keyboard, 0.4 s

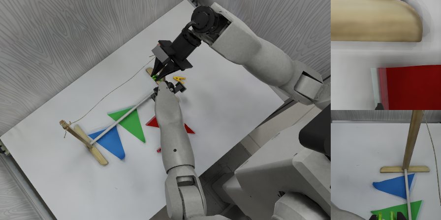R -26 842 302, -62 59 -51, -63 0 77, 15. L -5 1332 342, -1 100 0, 64 0 -77, 0. Camera 1376, 0 97 23, 100 0 0

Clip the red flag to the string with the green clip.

R> x3 L> f13 s7 q2 z28
